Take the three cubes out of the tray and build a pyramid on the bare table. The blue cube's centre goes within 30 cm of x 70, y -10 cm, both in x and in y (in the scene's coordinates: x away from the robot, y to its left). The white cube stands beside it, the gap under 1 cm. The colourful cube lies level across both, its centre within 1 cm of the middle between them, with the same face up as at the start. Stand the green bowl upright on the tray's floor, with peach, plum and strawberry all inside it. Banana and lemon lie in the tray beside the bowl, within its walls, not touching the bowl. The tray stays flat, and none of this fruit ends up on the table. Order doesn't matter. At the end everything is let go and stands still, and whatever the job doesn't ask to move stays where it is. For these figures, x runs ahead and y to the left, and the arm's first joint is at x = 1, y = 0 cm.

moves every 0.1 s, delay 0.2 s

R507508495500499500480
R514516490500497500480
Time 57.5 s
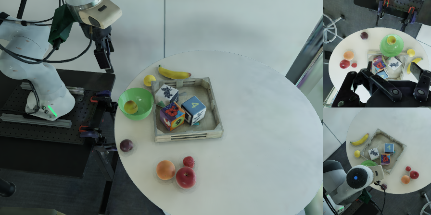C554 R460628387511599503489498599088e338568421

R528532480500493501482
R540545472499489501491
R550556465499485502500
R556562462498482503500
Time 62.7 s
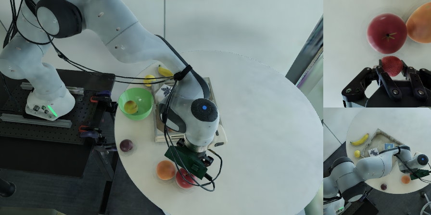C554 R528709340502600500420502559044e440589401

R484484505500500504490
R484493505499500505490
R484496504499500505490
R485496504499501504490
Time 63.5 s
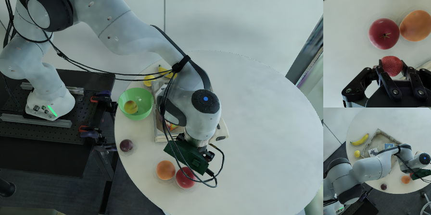C554 R526701340501600500419501559044e437585402

R498497502
hold
hold
R501502499
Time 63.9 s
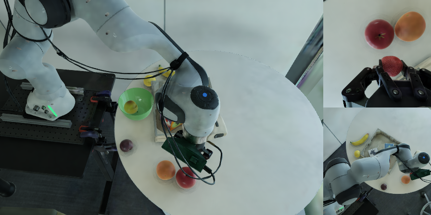C554 R525699341500600500419500559044e435583403

R501502499
R502501499
R502501499
R502501499
R502501499
R502501499
R502501499
R495498509501503500490
R487494518501506499490
R472488539502514498490
R459480556503521496490
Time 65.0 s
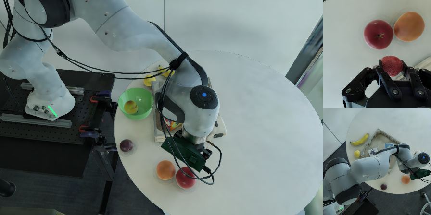C554 R524699342499600500420500560044e434582403

R448473570504529494490
R440469578505534493490
R434468581505539491490
R431468582504541490490
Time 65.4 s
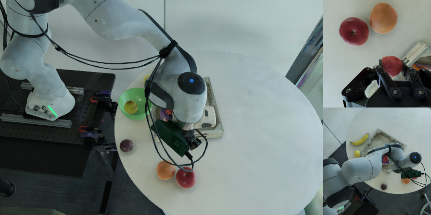C554 R516696355501600502435499576044e426574408

R430472583504542490490
R430474584504541489490
R433485582503537489490
R437494579502534489490
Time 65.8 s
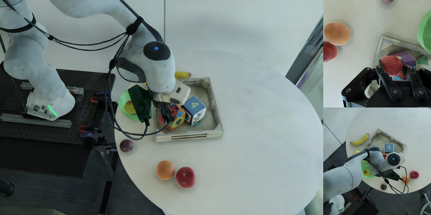C554 R500689377508600501471501596044e402561413

R452515564502526490490
R465533548501520492490
R480549525500512494490
R490560508500507497490
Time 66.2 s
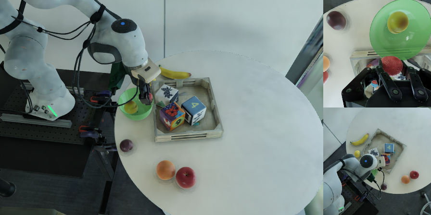C554 R484689400516599499503500600044e381557414

R497556498499504499490
R501550495
R502539494
R501529493
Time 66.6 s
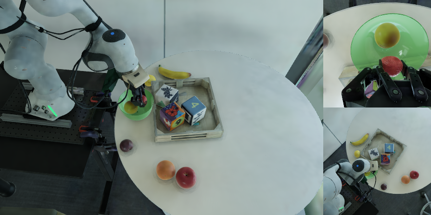C554 R479703406519598499511499599044e388558415

R503518493
R504509494
R506504496
R506501497
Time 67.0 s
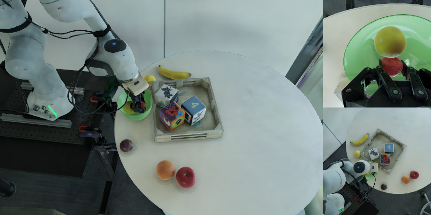C554 R477712405518598498513500599044e398560417

R507501498
R506501498
R506501498
R504502499
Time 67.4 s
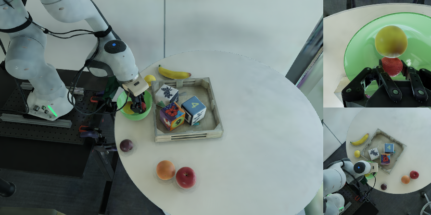C554 R478712405518598498512500599044e399560417

R502502499
hold
hold
hold
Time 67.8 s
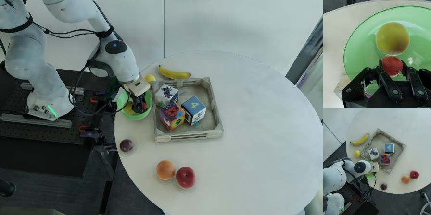C554 R479712404519598497511500599044e401560418

hold
hold
R500499500500500499514
R500498500500500499507
